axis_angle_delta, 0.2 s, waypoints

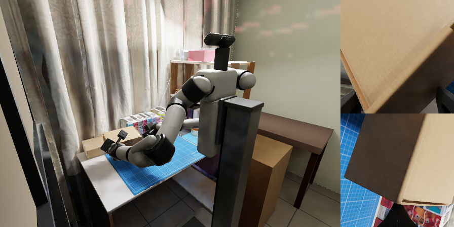R 392 172 183, 71 40 -58, 52 25 82, 0. L 405 373 161, 84 -26 -48, -53 -60 -59, 66. Camera -440 664 679, 71 -62 -34, -66 -76 0

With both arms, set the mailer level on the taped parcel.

right position: 0.1 1.6 1.3; rotation: 0.33 -0.66 0.67 2.1
left position: 0.6 -0.5 0.9; rotation: -0.33 -0.35 -0.88 2.2; gripper: 6.5
